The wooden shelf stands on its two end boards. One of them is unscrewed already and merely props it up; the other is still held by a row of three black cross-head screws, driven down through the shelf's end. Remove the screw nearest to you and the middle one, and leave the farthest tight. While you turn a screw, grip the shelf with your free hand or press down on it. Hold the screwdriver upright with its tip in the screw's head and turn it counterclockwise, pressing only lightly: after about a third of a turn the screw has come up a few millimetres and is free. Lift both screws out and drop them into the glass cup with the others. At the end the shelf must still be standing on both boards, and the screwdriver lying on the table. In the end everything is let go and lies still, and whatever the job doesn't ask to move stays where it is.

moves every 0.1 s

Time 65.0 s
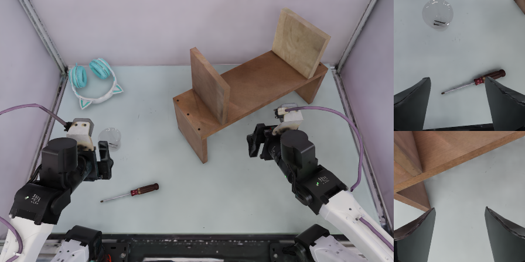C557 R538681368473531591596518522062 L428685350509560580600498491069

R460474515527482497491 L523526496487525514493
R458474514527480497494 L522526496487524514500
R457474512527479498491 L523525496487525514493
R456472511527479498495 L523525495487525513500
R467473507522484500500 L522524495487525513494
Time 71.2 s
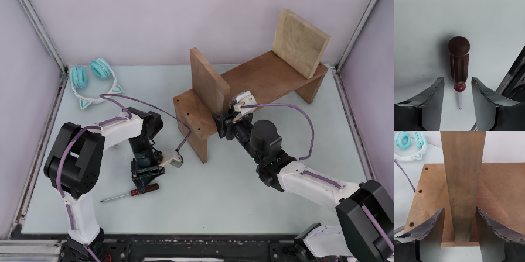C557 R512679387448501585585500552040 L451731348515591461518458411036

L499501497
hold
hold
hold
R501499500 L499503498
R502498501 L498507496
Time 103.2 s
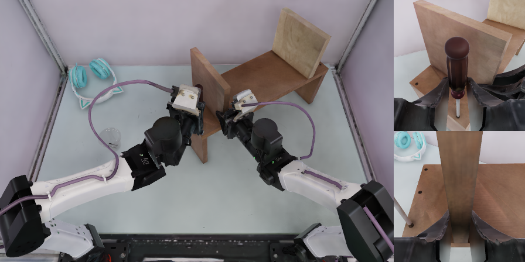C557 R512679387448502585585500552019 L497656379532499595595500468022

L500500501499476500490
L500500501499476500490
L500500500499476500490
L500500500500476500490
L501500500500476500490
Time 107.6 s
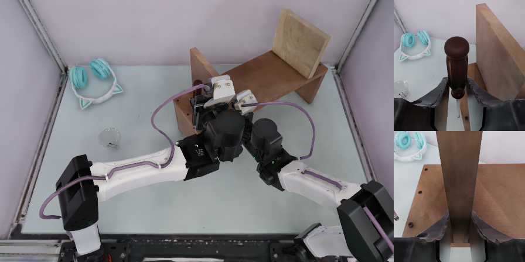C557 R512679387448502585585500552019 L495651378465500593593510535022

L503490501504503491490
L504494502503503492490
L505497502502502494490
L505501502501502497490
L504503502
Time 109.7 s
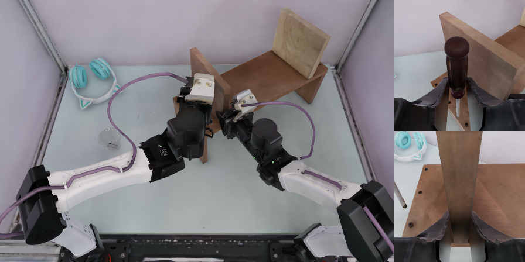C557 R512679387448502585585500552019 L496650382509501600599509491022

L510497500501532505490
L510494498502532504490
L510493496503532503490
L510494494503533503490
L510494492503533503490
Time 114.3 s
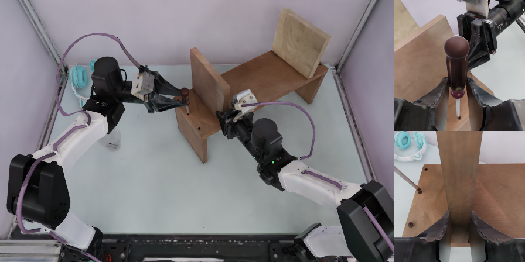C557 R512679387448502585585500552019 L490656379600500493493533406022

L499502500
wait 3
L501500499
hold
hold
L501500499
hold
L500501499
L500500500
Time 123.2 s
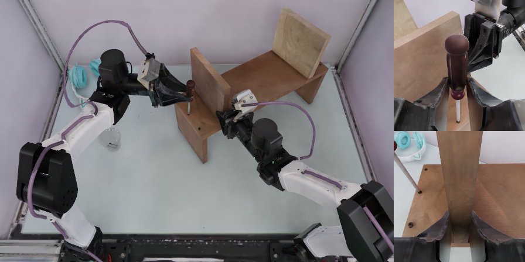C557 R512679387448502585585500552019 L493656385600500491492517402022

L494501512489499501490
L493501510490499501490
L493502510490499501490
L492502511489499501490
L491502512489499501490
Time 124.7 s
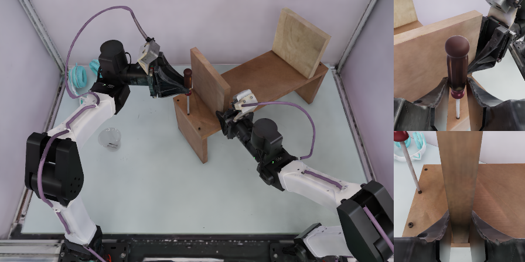C557 R512679387448502585585500552019 L491656391600499494494498400022

L500504499
L501504499
L501503499
L501504499
L501504500
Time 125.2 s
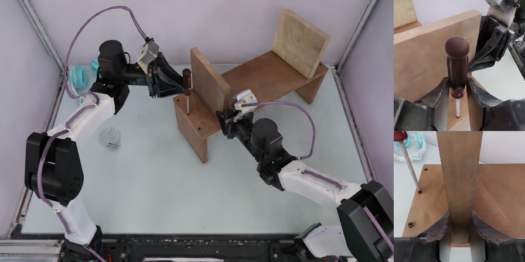C557 R512679387448502585585500552019 L491656391600499493493499400022

L501504500
L501503500
L502503500
L501503499
L501503499
L501503500500497501490
L502503500500494501490
L502503501500487501490
L502503502499480500490
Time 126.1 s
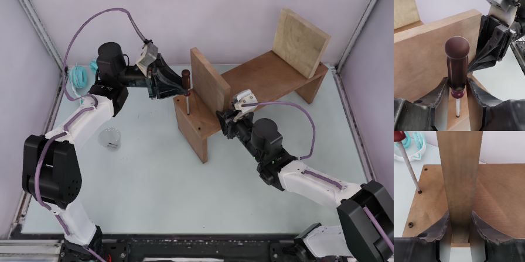C557 R512679387448502585585500552019 L490656390600499498498501400022

L501503505499475500490
L502503506499472500490
L503502507498472501490
L503502507497471501490
L503503508497471501490
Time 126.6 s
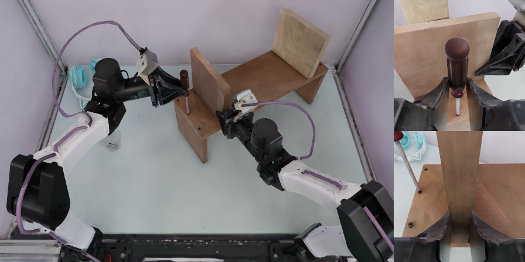C557 R512679387448502585585500552019 L489656391596498528528501404022

L502503507498470501490
L501502507498470501490
L500502506498470501490
L500503506498470501490
L499504505498470501490
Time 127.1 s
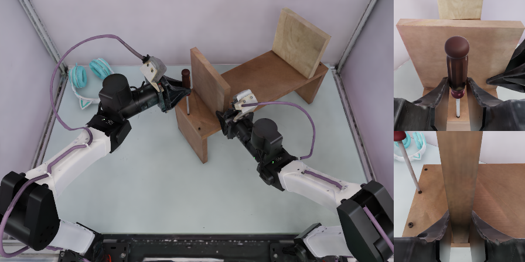C557 R512679387448502585585500552019 L490656392582498557557500418022

L498504505498470501490
L497504504497470501490
L495504503497470501490
L494504502497470501490
L493504501497470501490
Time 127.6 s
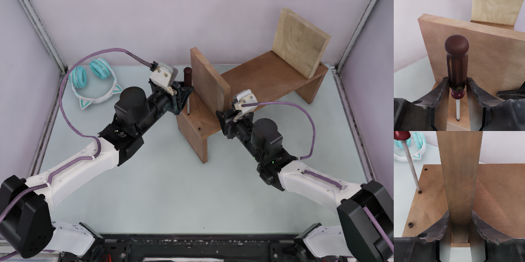C557 R512679387448502585585500552019 L490656393559498581581501441022

L493503500497470501490
L493503500497470501490
L494502500497470501490
L494501500497470500490
L494501500497470500490
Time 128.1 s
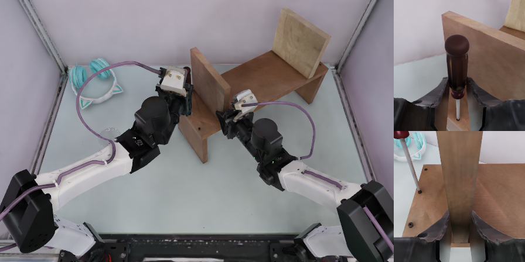C557 R512679387448502585585500552019 L489655393529498596596500471022

L494500499498471500490
L495501499498471501490
L495501498498471501490
L495501498498471501490
L495502497498471500490
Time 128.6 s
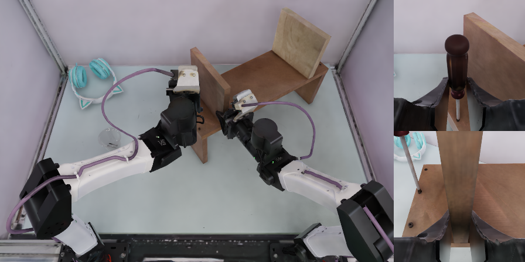C557 R512679387448502585585500552019 L488655394496498600600500504022

L495501496498471500490
L495502496498471500490
L496502495499471500490
L497502495499479500490
L498502494499487500490
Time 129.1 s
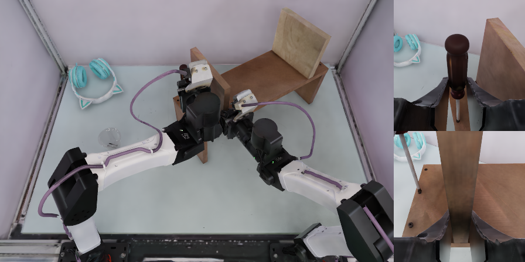C557 R512679387448502585585500552019 L487655394466499594594500534022

L499502494499494500490
L501502494499496500490
L502502495499497501490
L502502495499498501490
L503502495
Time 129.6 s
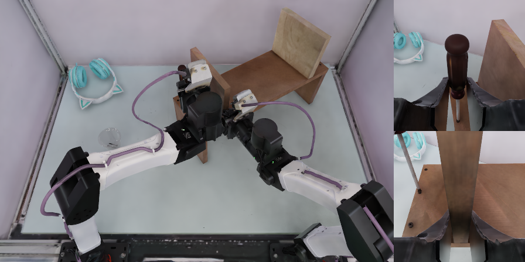C557 R512679387448502585585500552019 L486655394463499593593498537022

L503502496
L503502496
L504502496
L504502496
L504502496
L504502496
L503501499
L503501501
L503500501
L503498501
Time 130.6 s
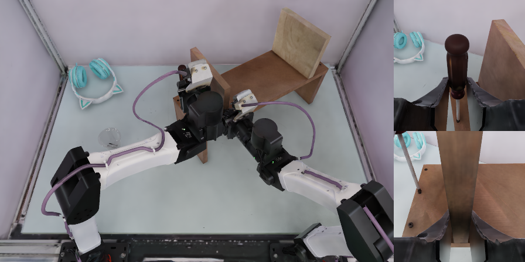C557 R512679387448502585585500552019 L486655394462499593593499538022

L502495501
L502492500
L501488500
L501484500
L500480499
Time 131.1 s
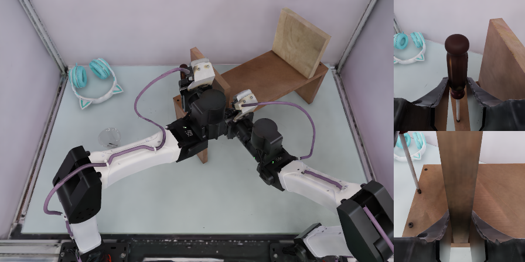C557 R512679387448502585585500552019 L487655395462500593593502537022

L500476499
L499477498
L498477498502500498490
L497478497503500497490
L497477497503500497490
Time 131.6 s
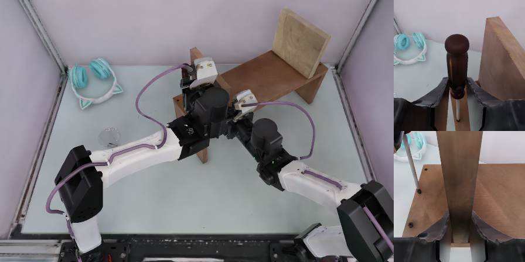C557 R512679387448502585585500552019 L488655395463501593593505537022

L497477497503500497490
L497478497503500497490
L497478497503500497490
L497479497503499496490
L496481497503499496490
L496484497503499496490
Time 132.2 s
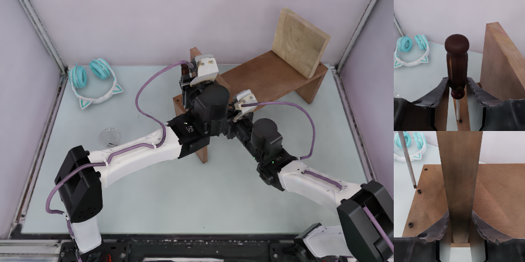C557 R512679387448502585585500552019 L487652395462501592592507538022

L498488498503500495490
L500489499504501493490
L500490499504501493490
L501491500504501493490
L502493500504501494490
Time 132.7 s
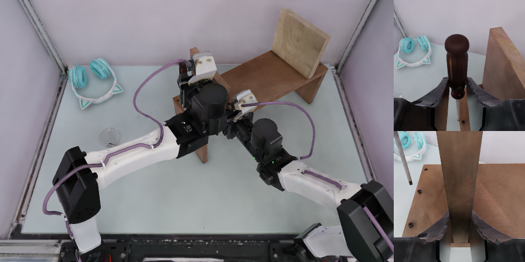C557 R512679387448502585585500552019 L486650394461500592592506539022

L503497501503501495490
L503500501502501497490
L503502501
L502503501
L502504501
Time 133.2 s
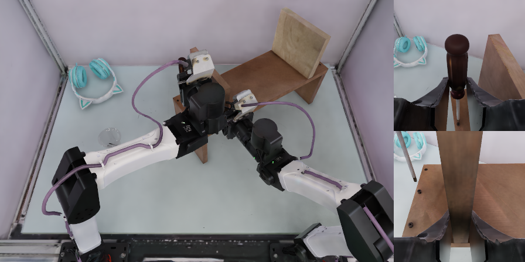C557 R512679387448502585585500552019 L487648394461499592592500539022

L501504500
L501505500
L501505500
L501505500
L500505501
L488503493495504504490
L476502485491507507490
L466499479488510509490
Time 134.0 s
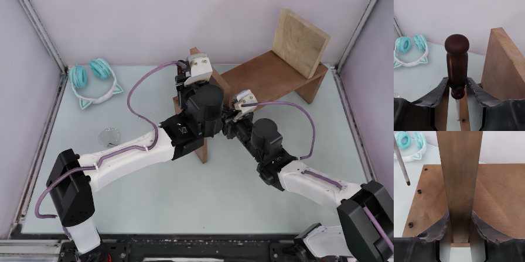C557 R512679387448502585585500552019 L484649392465502594594504535022

L459498476485511509490
L457506476482511510490
L466517482482509511490
L470537486478509512490
L475550488476509511490
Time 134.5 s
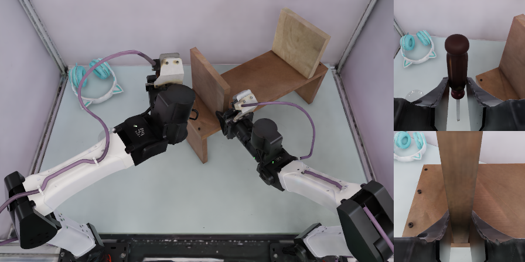C557 R512679387448502585585500552019 L472647383479514597597513519022

L480549490478507510490
L481550490478506507490
L484549491479505504490
L484548492480504503490
L484551492479503503490
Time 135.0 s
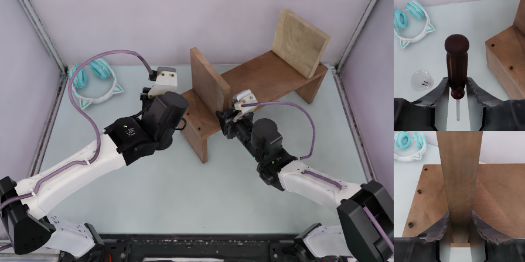C557 R512679387448502585585500552019 L467663380486537592597523506022

L486551492479503502490
L487548492480502501490
L486549492479501500490
L486550492478501499490
L488545493480500499490
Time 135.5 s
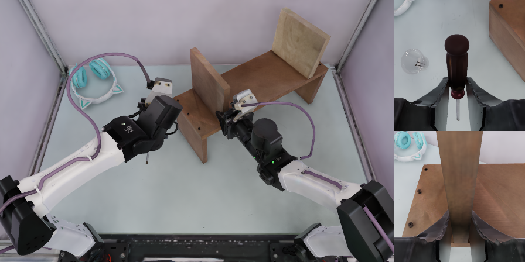C557 R512679387448502585585500552019 L463679377490557582597522497022

L488549493478499499490
L489552492475499498490
L491546494479498499490
L489550492476497499490
L489551490475496497490
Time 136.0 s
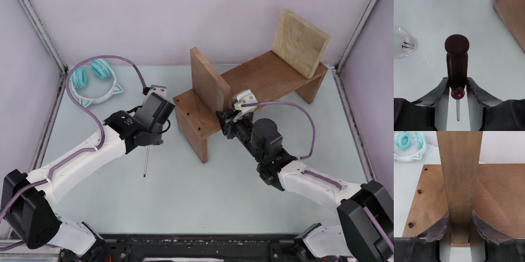C557 R512679387448502585585500552019 L460692375493575566598516493022

L488555489472495495490
L486558489469494495490
L486558487468494495490
L489557485468495494490
L490555484470495493490
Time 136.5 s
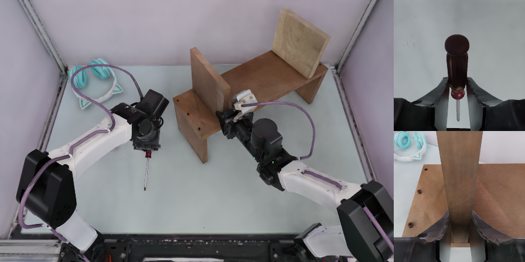C557 R512679387448502585585500552019 L457709373495591541600508495022

L492550485473495493490
L493541486477496495490
L494537487482498497490
L494532488487499499490
L494529490490499500490
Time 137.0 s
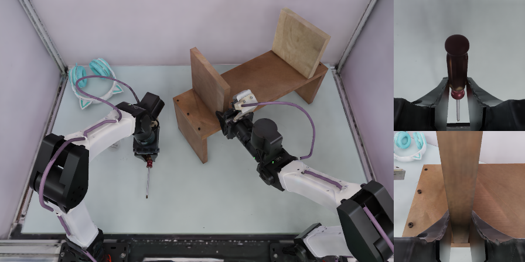C557 R512679387448502585585500552019 L456723370501598519600500499022

L494526493492499500490
L494523496494499501490
L493521496495499501490
L493520496495499502490
L492520496495499502490
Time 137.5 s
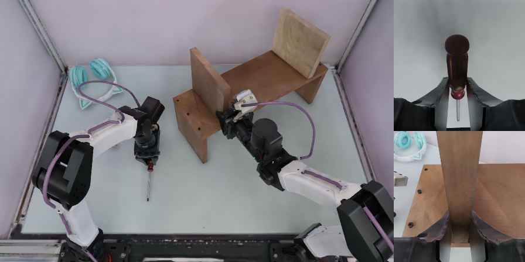C557 R512679387448502585585500552019 L456728370502598517600499499022

L492521496495499502490
L492521495495499502490
L492517495495499502490
L492514496495499502490
L492512496495499502490
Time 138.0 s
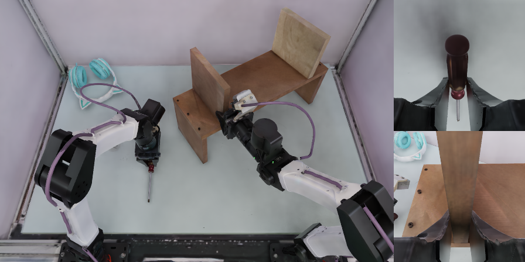C557 R512679387448502585585500552019 L456730370502598518600498499022

L492511495495499502490
L492511495495499503490
L492511494495499503490
L492510494495500502490
L494506495496500502490
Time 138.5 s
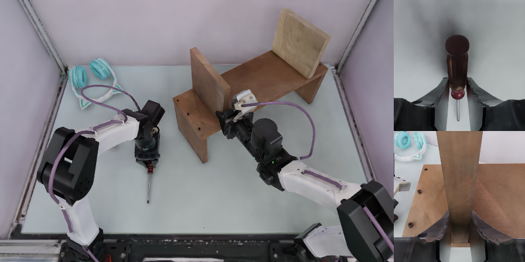C557 R512679387448502585585500552019 L455733370500599515600500500022

L496502496
L498500497
L499499497
L499499497
L499499497
L499499498
hold
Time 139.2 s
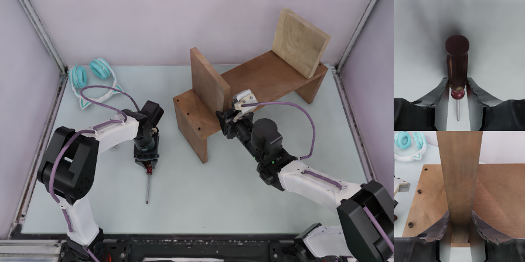C557 R512679387448502585585500552019 L454733369500599513600500500022

hold
L501499503
L502499504
L502499504
L502499504502500499515
L502499504502500499515
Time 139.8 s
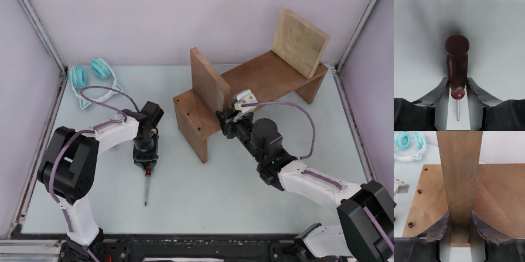C557 R512679387448502585585500552019 L453733368499599511600501500028

L502499504502500499514
L502499504
L502499504
L501499503
L501499502
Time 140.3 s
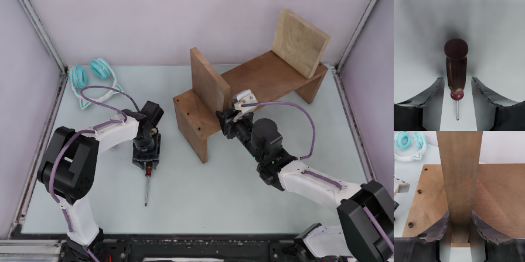C557 R512679387448502585585500552019 L454733369499599513600501500035

L501476501
L501452501
L507433500506504498500
L513422498511509496500
L516430491515513495500
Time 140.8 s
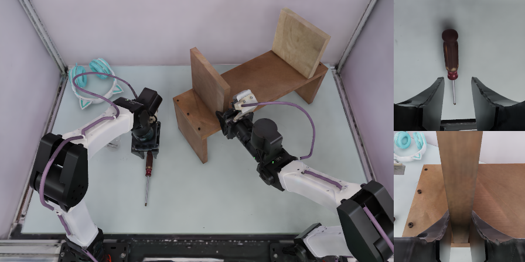C557 R512679387448502585585500552019 L456717372504598521600497497035

L522442488516517496500
L524455489517518496500
L524460492518519496500
L524461496520518496500
L524460500522518495500
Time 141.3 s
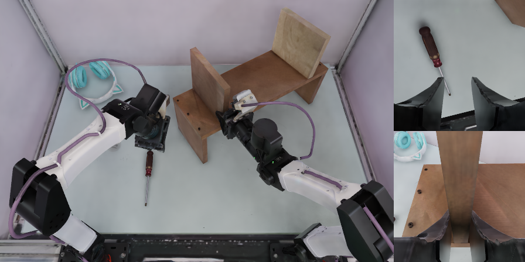C557 R512679387448502585585500552019 L466699369518591538596492474035

L525461501523518495500
L525463502523518495500
L528464503523518495496
L531464505523518495500
L536468511522515495495
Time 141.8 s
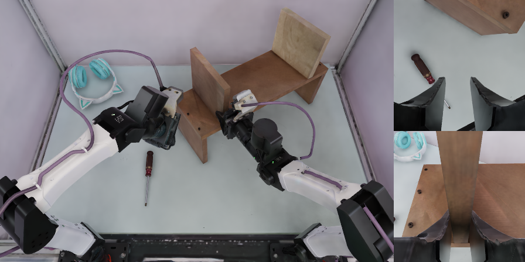C557 R512679387448502585585500552019 L476686368535577553587494451032

L540472515520513495500
L540474518518511495500
L538480522514507496500
L534485524510503497500
L529489522508501498500
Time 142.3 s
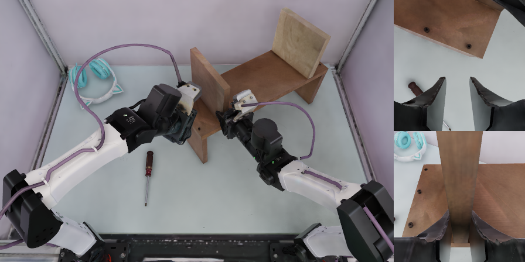C557 R512679387448502585585500552019 L488682373544569557580498440030

L524492518506500498500
L521491514506500498500
L518490513505499497500
L517490512505499497500
L516490511505499497500
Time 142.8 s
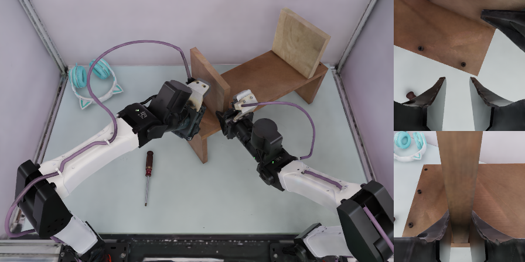C557 R512679387448502585585500552019 L493682376545569558580499440030

L516491511505499497500
L516491510505499497500
L514491509504499497500
L512490507504499497500
L510490506504499497500
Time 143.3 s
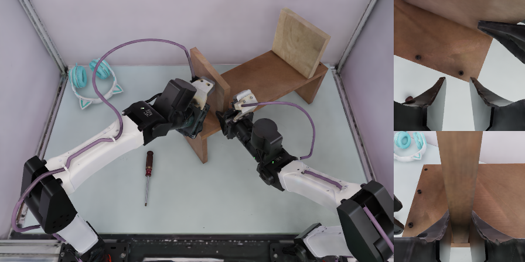C557 R512679387448502585585500552019 L496683378545568558579499439030

L509490505504499497500
L508491505504499498500
L508490505504499498500
L507491504504499498500
L505494503502499498500
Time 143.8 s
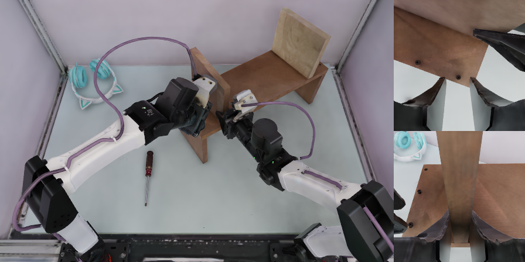C557 R512679387448502585585500552019 L498681378546566560579500439030

L502498502
hold
hold
hold
hold
L500506500500499500488
